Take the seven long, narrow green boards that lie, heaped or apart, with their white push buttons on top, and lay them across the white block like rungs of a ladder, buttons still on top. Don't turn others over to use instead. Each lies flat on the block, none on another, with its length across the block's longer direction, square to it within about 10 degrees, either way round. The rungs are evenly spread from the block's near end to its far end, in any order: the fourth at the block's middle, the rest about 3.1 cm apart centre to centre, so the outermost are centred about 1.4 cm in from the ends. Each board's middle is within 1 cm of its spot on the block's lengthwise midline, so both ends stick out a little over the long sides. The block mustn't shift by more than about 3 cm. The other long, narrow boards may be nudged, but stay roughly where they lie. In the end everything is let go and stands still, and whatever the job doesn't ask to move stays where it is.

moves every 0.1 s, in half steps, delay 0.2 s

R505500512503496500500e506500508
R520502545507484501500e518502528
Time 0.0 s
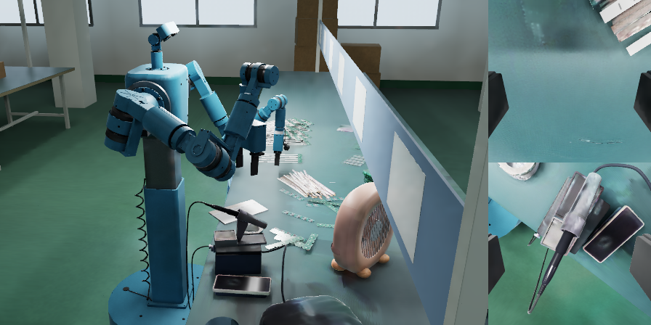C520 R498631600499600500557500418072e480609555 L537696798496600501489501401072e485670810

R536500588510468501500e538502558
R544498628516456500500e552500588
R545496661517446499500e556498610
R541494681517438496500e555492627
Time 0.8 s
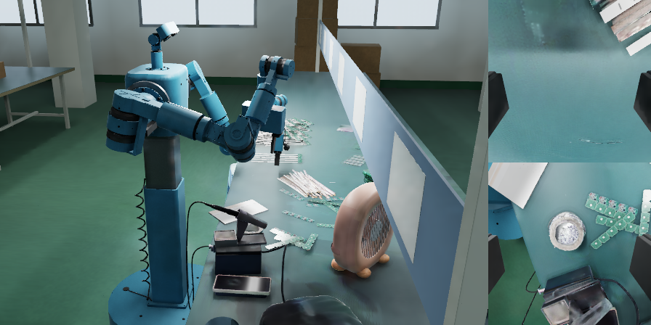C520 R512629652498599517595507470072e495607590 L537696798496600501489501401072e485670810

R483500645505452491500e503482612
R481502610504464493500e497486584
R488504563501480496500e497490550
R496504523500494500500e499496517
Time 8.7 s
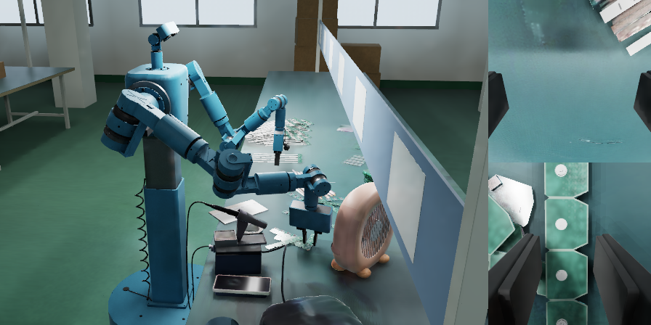C520 R555710625506597525593504464028e483630573 L537696798496600501489501401072e485670810

R498500499500500500491
R500500500500500500495
R500500500500500500495
R500492500500500500495
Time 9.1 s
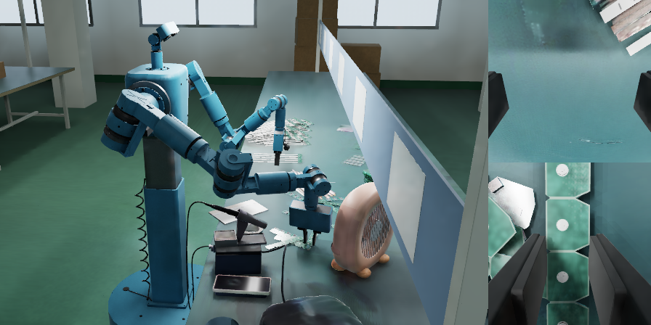C520 R555710625506597525593503464023e483630574 L537696798496600501489501401072e485670810

R500484500500500500505
R500482500
R501480498
R501480498
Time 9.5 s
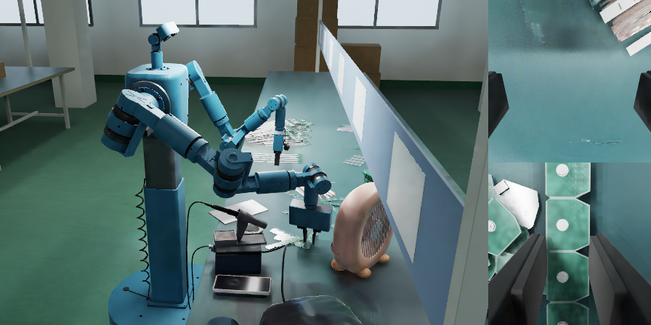C520 R555708626506597525593504464023e483630574 L537696798496600501489501401072e485670810

R501480498
R500490500
hold
hold
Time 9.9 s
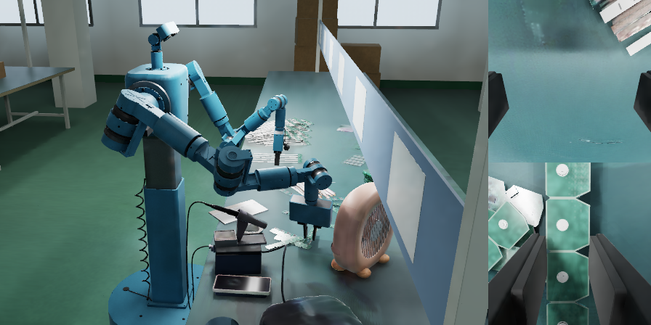C520 R555704625506597525593504464023e484628573 L537696798496600501489501401072e485670810

hold
R495498512500496500500e502500504
R481498547500484497500e504500508
R458498590499468492500e505500512
R426500626498456490500e506502518
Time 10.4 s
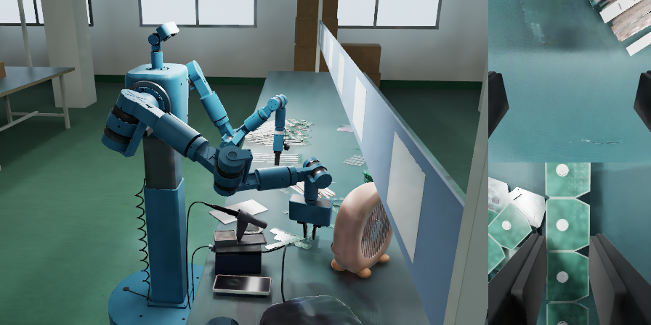C520 R554704627506597525594503467023e484628573 L537696798496600501489501401072e485670810

R388504646499446492500e508502522
R350508651502438494500e508502525
R316512638504436498500e509500523
R297510614504436501500e509500523
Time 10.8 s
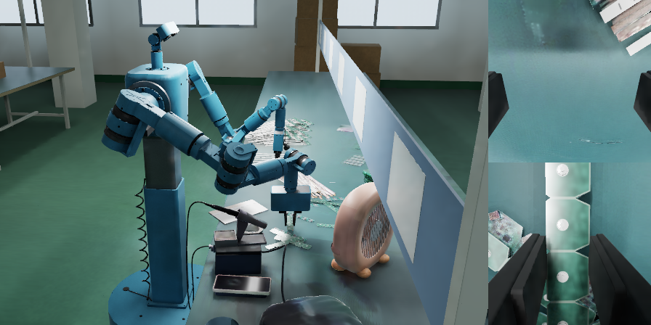C520 R535704654503596526600497501023e485628577 L537696798496600501489501401072e485670810

R294508580505440504500e508498522
R311506548505450507500e506498518
R350504523502462507500e506498515
R410500511502478504500e504498511
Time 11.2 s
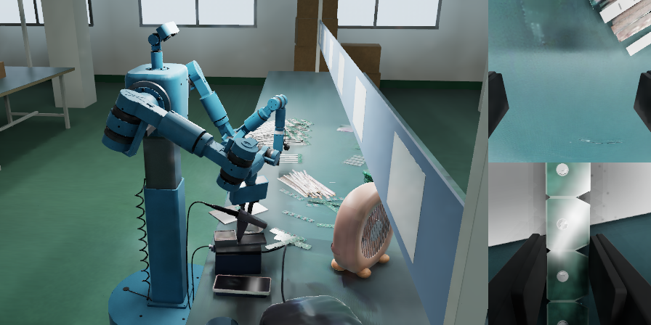C520 R493706676489595528589497545023e487628581 L537696798496600501489501401072e485670810

R466500503502492501500e502500504
R494500500
hold
hold
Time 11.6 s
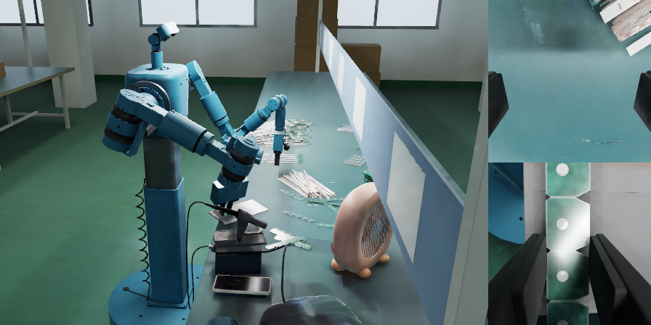C520 R477707678483595527582499557023e487628583 L537696798496600501489501401072e485670810

hold
R494508495e495506493
R483520486505500504500e484518476
R479524485506500505500e480520470
R488514490e490510484
R497502497
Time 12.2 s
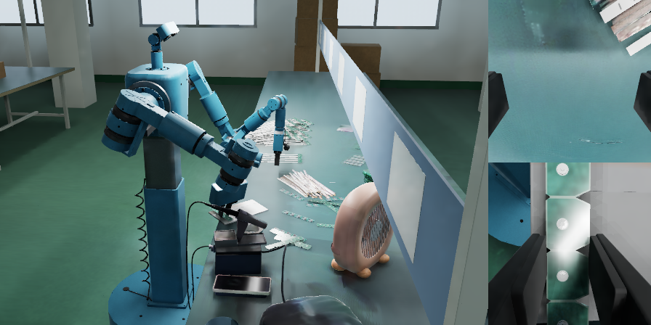C520 R475709677482594529582498557023e486629581 L537696798496600501489501401072e485670810

hold
hold
hold
R500500500500500500514
R500500500500500500511
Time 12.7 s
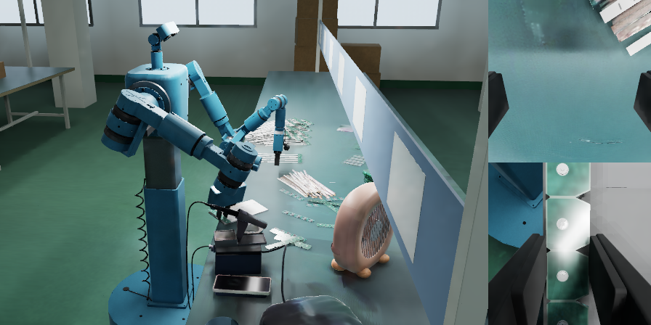C520 R474710676481594530582499557023e485631579 L537696798496600501489501401072e485670810

hold
hold
hold
hold
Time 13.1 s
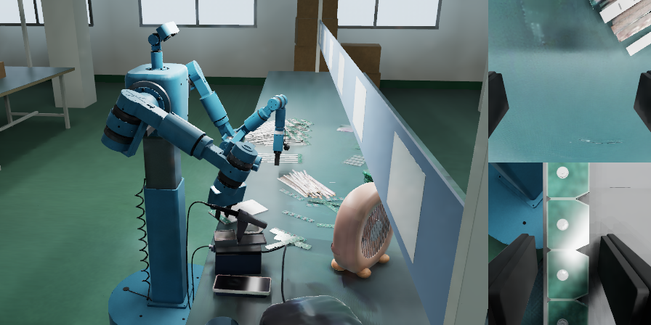C520 R474710676481594530582499557034e485631579 L537696798496600501489501401072e485670810

hold
R500492500
R500484500
R500482500500500500504
R500482500
R500480500
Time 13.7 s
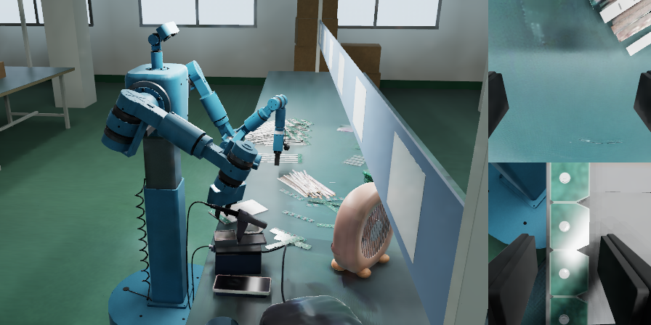C520 R473708676481594530582499557035e485630579 L537696798496600501489501401072e485670810

R500480500
R502490501
hold
hold
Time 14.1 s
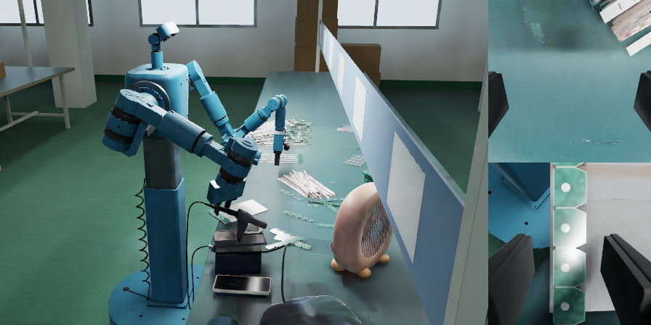C520 R473704676481594530582499557038e486627579 L537696798496600501489501401072e485670810

hold
R508498496500506500500e500498497
R530492486494520500500e498496490
R557484472490536502500e496492483
R578474463487550503500e494488476
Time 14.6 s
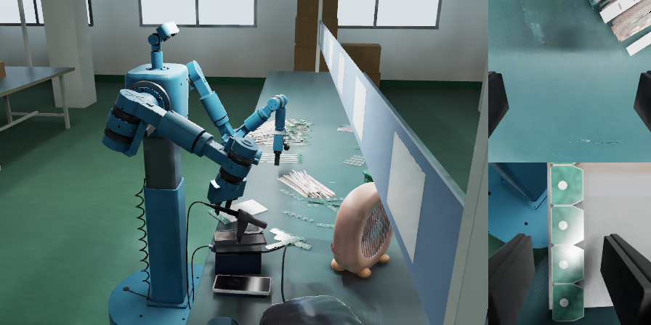C520 R475704675482594530585500553038e486627578 L537696798496600501489501401072e485670810

R591470451485562503500e493486474
R593466445487566503500e492486469
R587464440489564501500e490486468
R574464442490556502500e492486472
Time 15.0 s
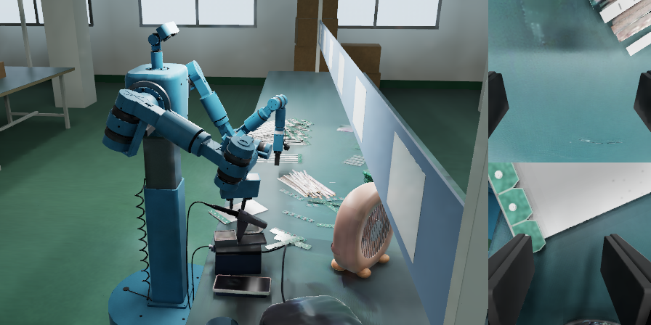C520 R491698667491596526599506515038e485625574 L537696798496600501489501401072e485670810

R556470455493544502500e494488479
R534482471497528500500e496492486
R513494490500510500500e498498493
hold
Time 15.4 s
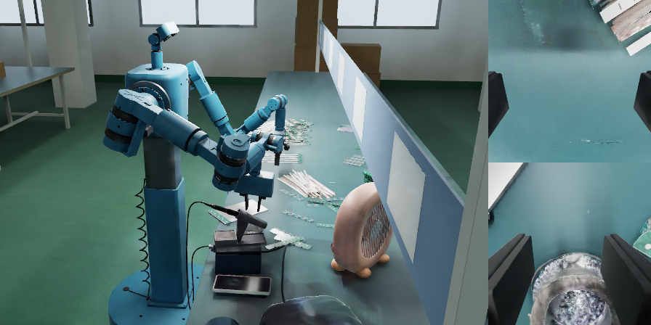C520 R505692656498598522597507478038e484622569 L537696798496600501489501401072e485670810

hold
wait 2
R516504490497512500500e500504500
R555516468495540503500e494514498
R592530437492572506500e488526495
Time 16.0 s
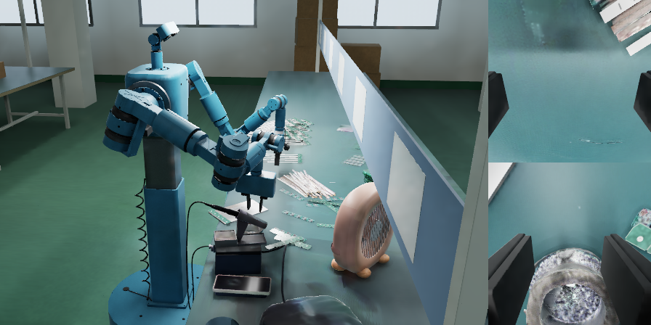C520 R507691655499598521596507473038e483623568 L537696798496600501489501401072e485670810

R605544406489592507500e482536493
R593550390488596508500e481536492
R563546397489582509500e484530494
R534532432494550508500e490520497
